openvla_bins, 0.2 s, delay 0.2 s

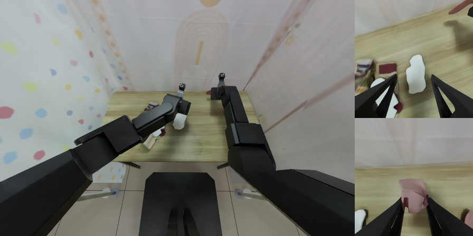R 234 -146 703, -3 -13 99, 100 1 3, 40. L 13 -61 634, 18 3 98, 94 30 -18, 75. Base. Camera 629, 0 -50 -87

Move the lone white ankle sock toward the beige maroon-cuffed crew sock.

132 129 133 120 133 133 88 127 128 132 127 122 123 194 128 128 128
